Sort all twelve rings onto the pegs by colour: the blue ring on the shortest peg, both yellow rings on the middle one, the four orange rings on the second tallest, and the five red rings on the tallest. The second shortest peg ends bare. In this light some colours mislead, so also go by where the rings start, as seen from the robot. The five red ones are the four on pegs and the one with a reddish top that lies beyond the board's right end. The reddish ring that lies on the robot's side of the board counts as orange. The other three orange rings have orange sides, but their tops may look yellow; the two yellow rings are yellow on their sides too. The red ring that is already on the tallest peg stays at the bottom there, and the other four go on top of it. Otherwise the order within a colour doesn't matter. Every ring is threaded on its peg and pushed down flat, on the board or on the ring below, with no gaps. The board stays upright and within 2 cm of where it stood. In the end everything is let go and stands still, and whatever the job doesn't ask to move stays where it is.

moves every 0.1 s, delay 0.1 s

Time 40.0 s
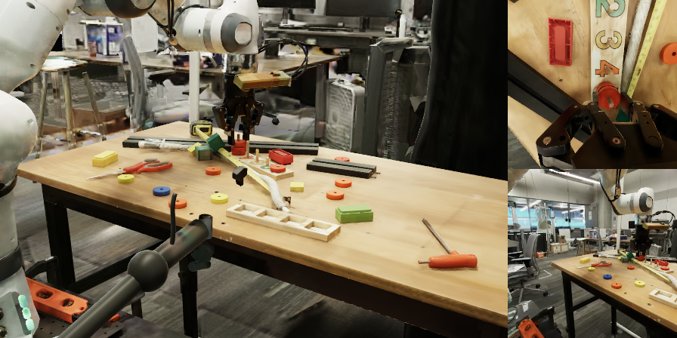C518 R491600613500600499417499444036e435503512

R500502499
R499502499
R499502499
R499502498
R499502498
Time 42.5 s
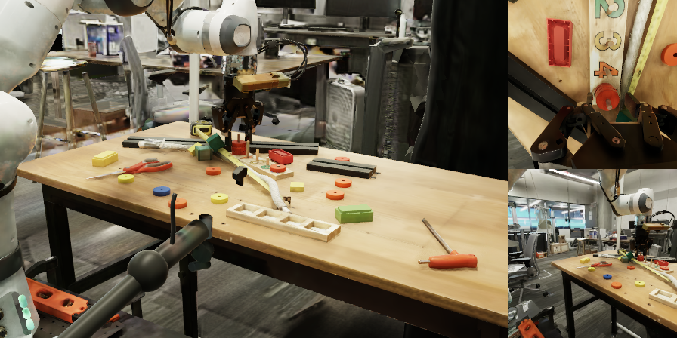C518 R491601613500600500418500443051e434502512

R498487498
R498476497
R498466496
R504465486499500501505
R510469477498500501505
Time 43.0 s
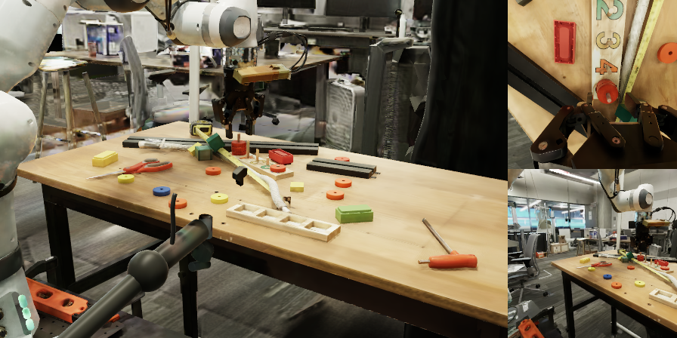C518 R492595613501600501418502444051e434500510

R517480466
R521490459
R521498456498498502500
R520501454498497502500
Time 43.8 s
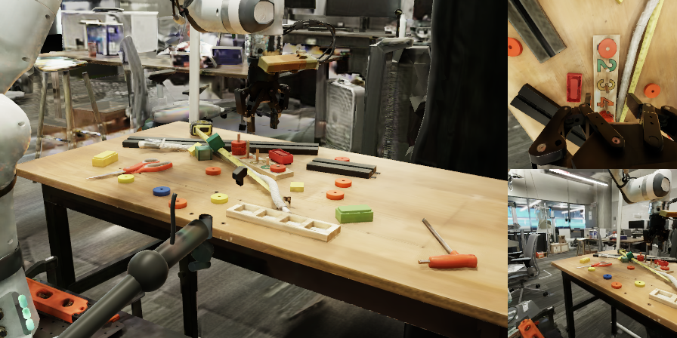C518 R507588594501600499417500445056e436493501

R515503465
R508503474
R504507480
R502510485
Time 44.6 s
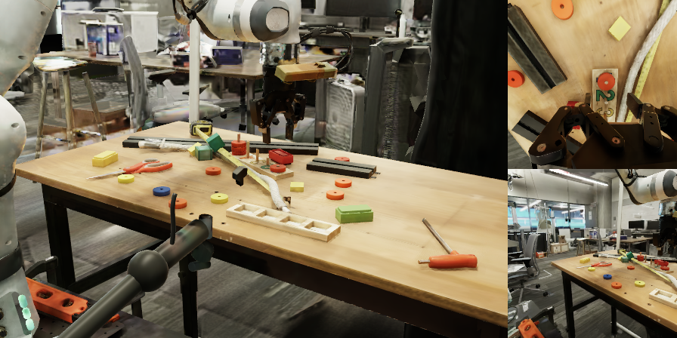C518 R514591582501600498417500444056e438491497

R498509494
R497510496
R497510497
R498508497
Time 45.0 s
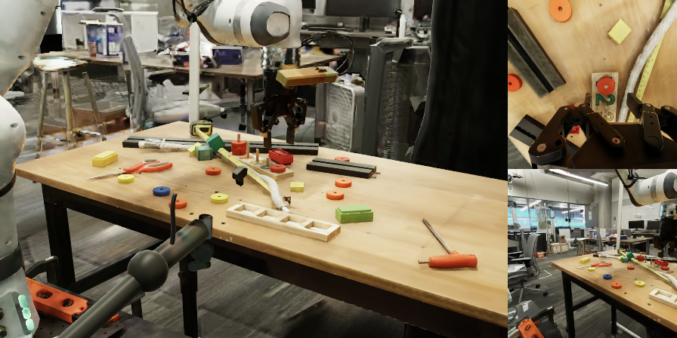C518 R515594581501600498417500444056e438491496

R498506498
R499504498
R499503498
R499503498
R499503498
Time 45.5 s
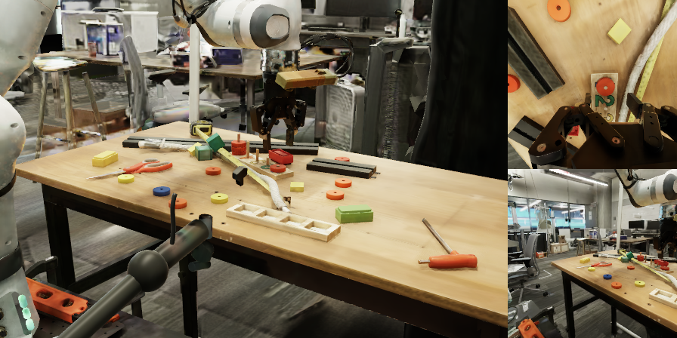C518 R514595581501600498417500444056e438491496

R499503498
R499502499
R498500500
R498499501
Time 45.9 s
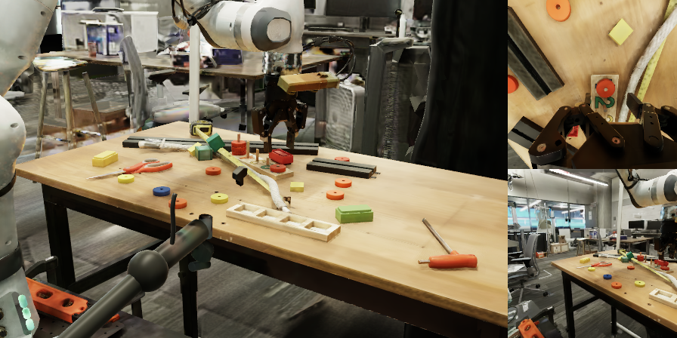C518 R515596580500600500418500443056e438491496

R498498501
R498498500
hold
hold
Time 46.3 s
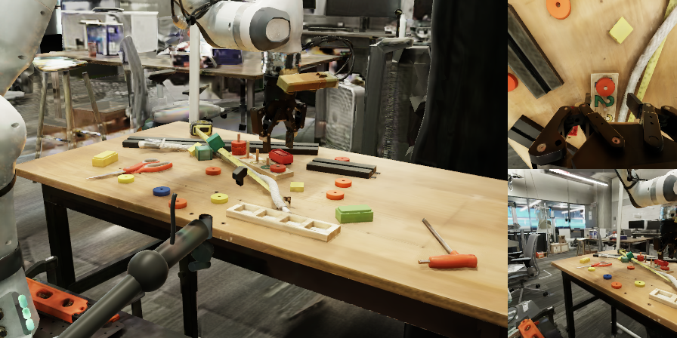C518 R514595580500600500418500443056e438491496

hold
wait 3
R500506500
R501511500
R501517501
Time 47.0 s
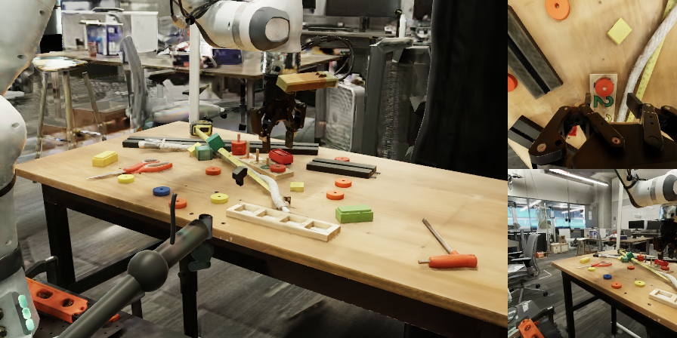C518 R514596580500600500418500443056e438490496

R502520501
R503517502
R504517503
R504516504
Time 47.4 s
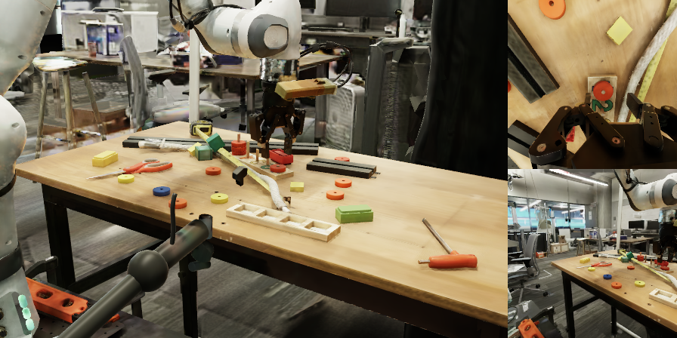C518 R513599579500600500418500443056e438491496

R504514504
R504514504
R504514504
R504514504
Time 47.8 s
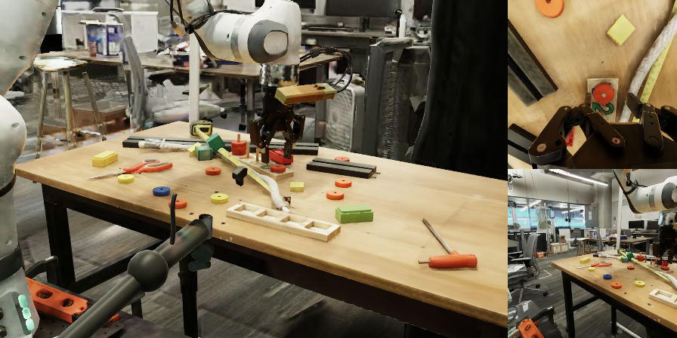C518 R513602579500600500418500443056e439492497

R504513504
R504512504
R504510504
R504509504
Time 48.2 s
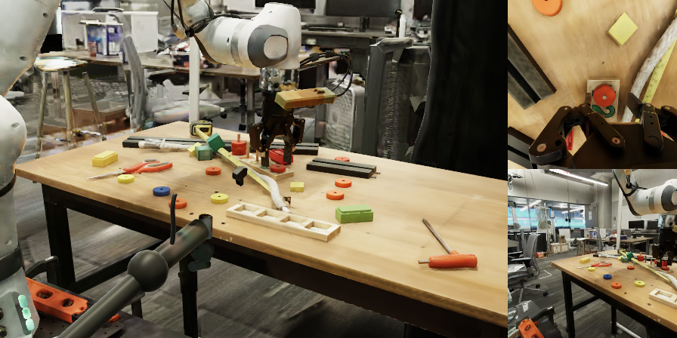C518 R513604579500600500418500443056e439492497

R504507504
R504506504
R504506504
R504506504
R504506504
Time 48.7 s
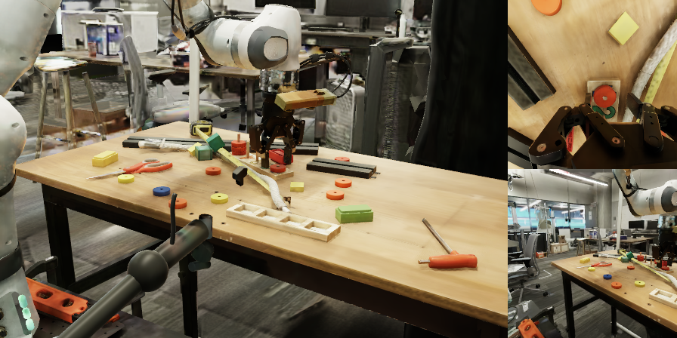C518 R513605579500600500418500443056e439493498

R504504504
R504502503
R504499503
R502498502
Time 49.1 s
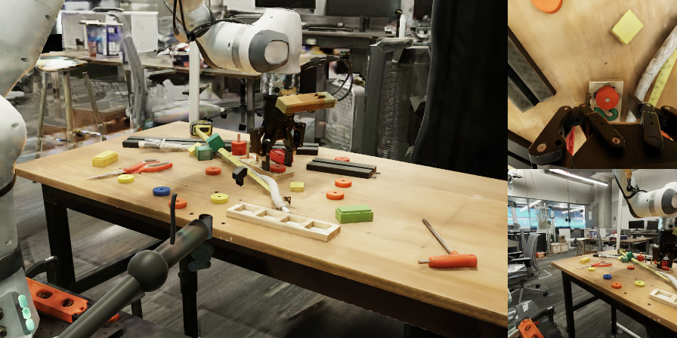C518 R514606580500600500418500443056e440494498

hold
hold
R499500498
R499500498
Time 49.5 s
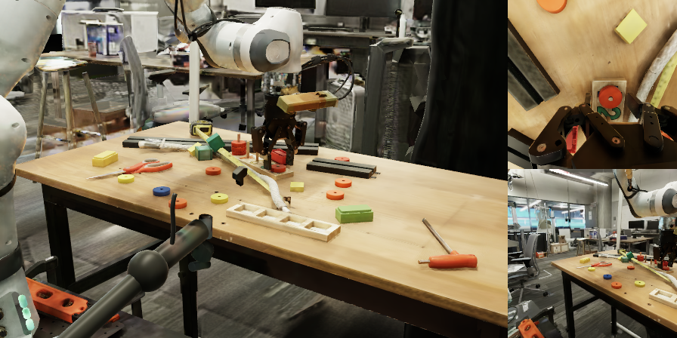C518 R515606580500600500418500443056e440494498

R499500498
R499500498
R499500498
R499500498
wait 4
R500499500500501500460
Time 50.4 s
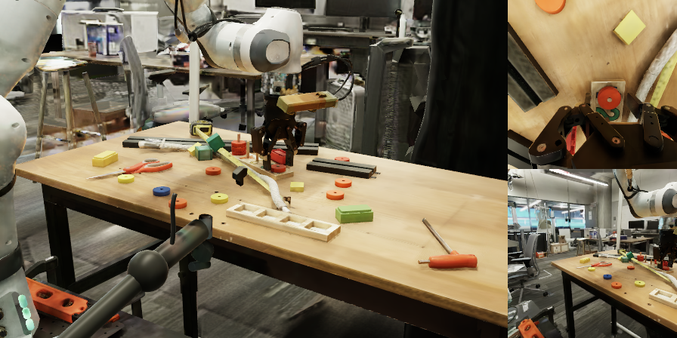C518 R514606580500600500418500443056e440494498

R500499500500501500460
R500499500500501500460
R500499500500501500469
R499500500500500500477
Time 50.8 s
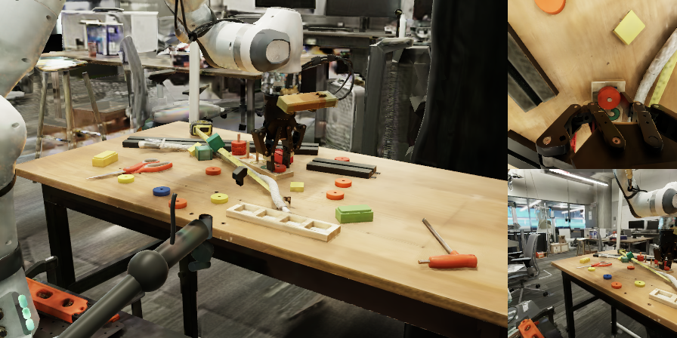C518 R515606580500600500418500443036e440494498

R499500500500500500477
R499500500500500500477
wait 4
R498493497
R495486495
R495471495
R495457494
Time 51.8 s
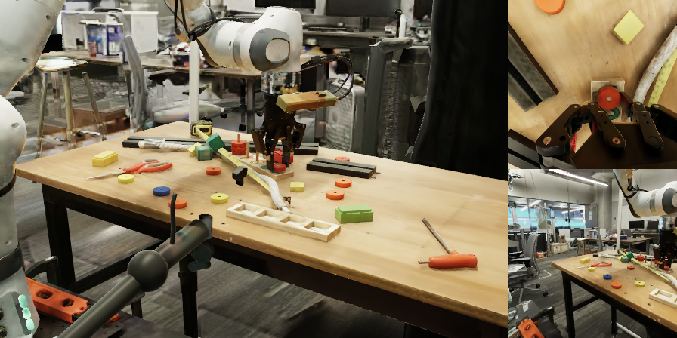C518 R514605580500600499418500443036e440493498

R493452499
R492453504
R485465516
R480477527
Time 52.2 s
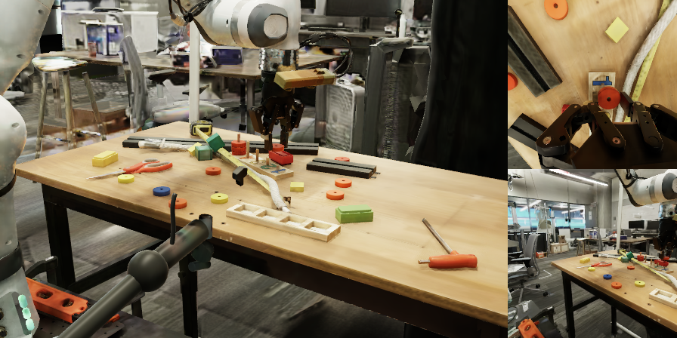C518 R513592581500600500417500444036e437490496

R481488527
R480495532
R480499536
R479502541
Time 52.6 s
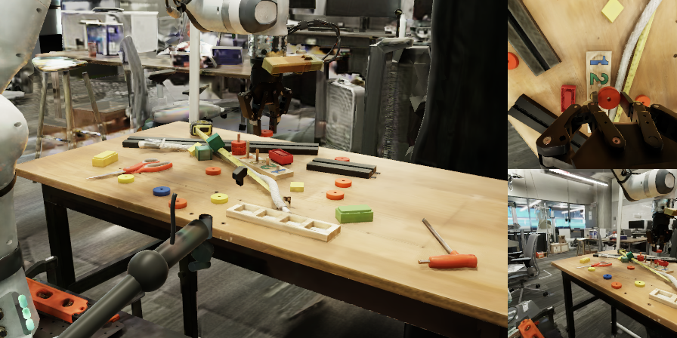C518 R506587588500600500417500444036e435489497

R486503533
R485504535
R485504537
R486503536
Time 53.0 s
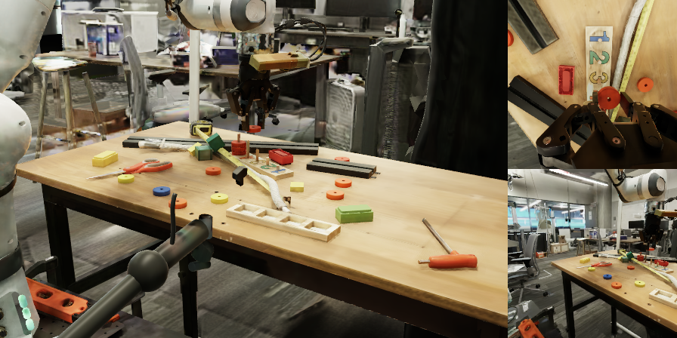C518 R500587598500600500417500444036e434492501

R485503536
R487504532
R490504529
R493504524
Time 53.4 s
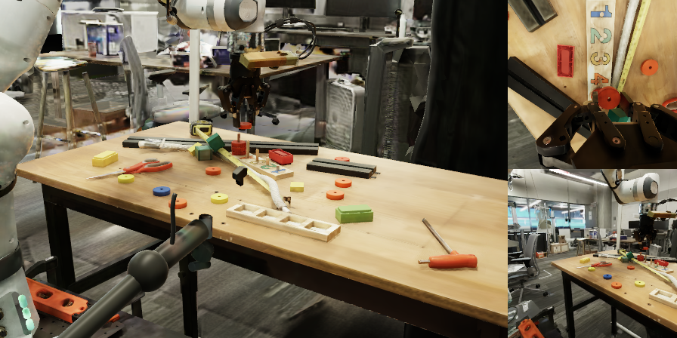C518 R494587606500600500417500444036e434495506

R495506519
R497507516
R497509514
R497509513
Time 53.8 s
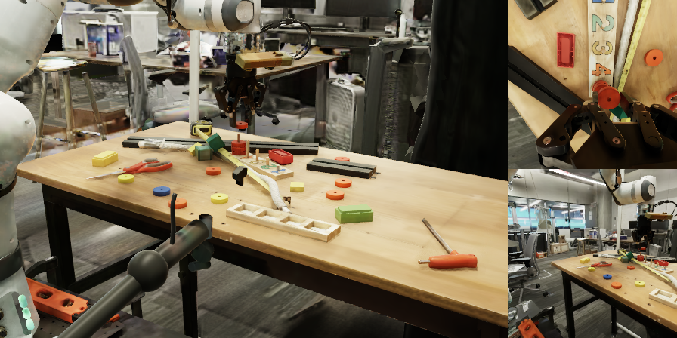C518 R492589611500600500417500444036e434498509

R497507511
R498508509
R499509508
R500508507
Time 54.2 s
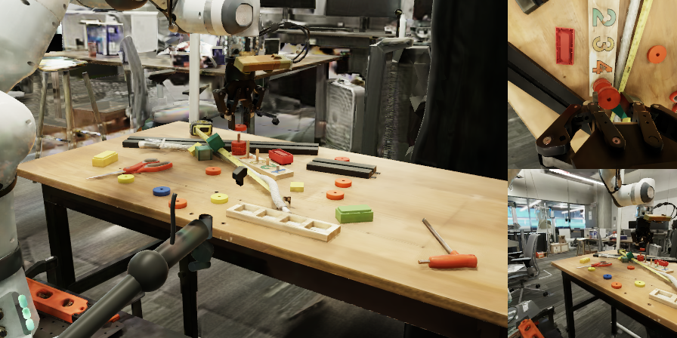C518 R491590612499600499417499444036e434499510

R500507507
R500505507
R500503507
R501502507
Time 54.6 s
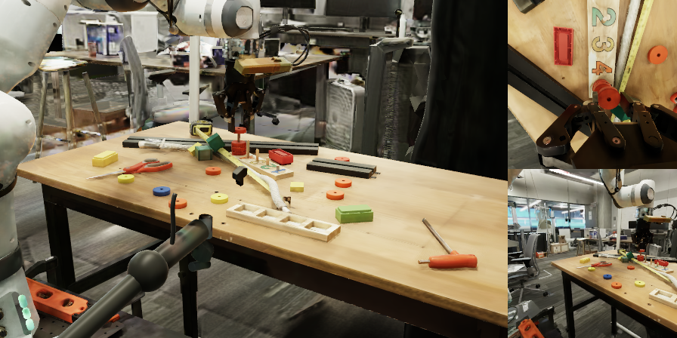C518 R491592612499600499417498444036e434500510

R501502507
R501502507
R501502505
R502502503
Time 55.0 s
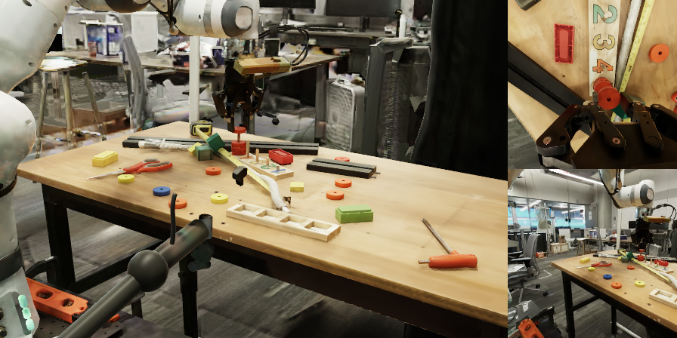C518 R491592613499600499417499444036e434500511

R503501502
R503500500
hold
hold
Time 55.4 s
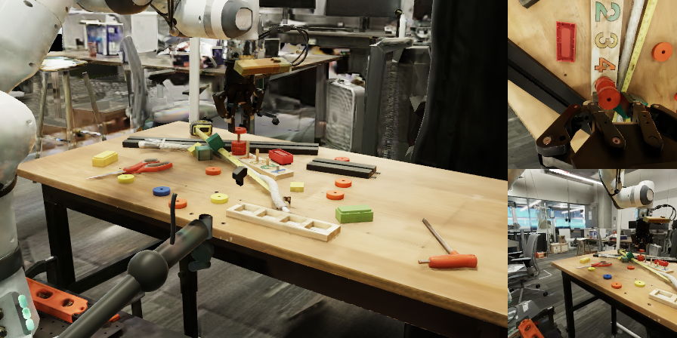C518 R491592614500600500417500444036e434501511

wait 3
R499501499
R498503499
R498504499
R498505499
R499505499
R499504498
R499504498
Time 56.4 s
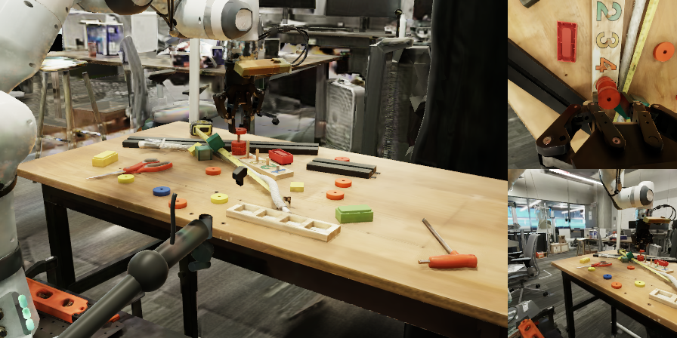C518 R492593614500600500418500443036e434501511

R499503498
R498503498
R498503498
R498503498
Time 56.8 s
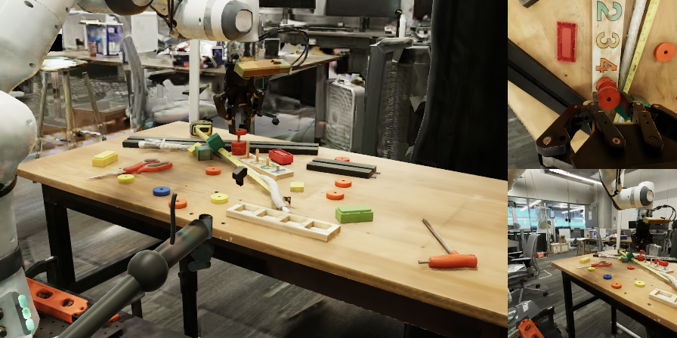C518 R492594614500600500417500444036e434501511

R499502498
R498504498
R498505498
R498508497
R498511497
R498511496
R498514496
R498517496
R498518496
R497519496
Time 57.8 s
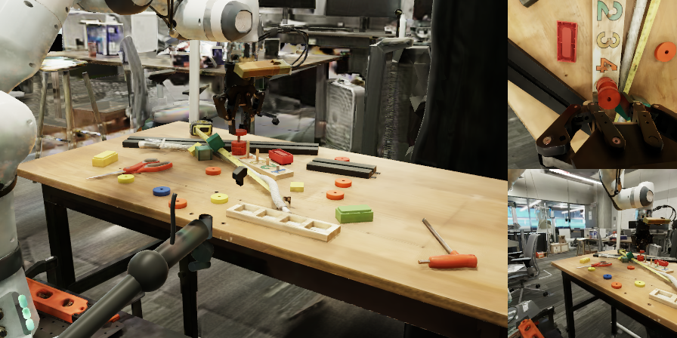C518 R492594614500600500417500443036e434501511

R497520496
R497520496
R497520496
R497520496
